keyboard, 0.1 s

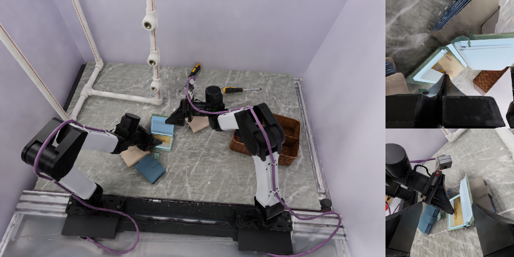R -72 788 534, -99 12 11, 16 62 76, 88. L -128 887 475, 45 75 49, 47 -66 58, 0. Camera 910, 2 85 52, 100 -2 0

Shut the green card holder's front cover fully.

R> a1 f1 s4 i2
